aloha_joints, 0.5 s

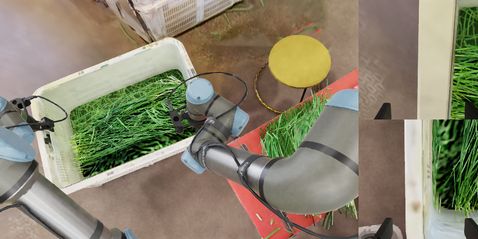R joints -43 -128 -103 -37 97 -58, 496 25 367, -6 13 -99, 96 26 -2, 88. L joints -52 -137 -95 -39 92 23, 585 660 307, -1 0 -100, 26 -97 0, 87. Camera 147 -21 1496, 33 9 -94, -10 -99 -13
[-0.904, -2.392, -1.664, -0.678, 1.597, 0.402, 1.00, -0.751, -2.234, -1.797, -0.647, 1.693, -1.019, 1.00]

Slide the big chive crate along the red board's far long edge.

[-0.851, -2.286, -1.921, -0.522, 1.598, 0.454, 1.00, -0.879, -2.344, -1.565, -0.668, 1.694, -0.821, 1.00]
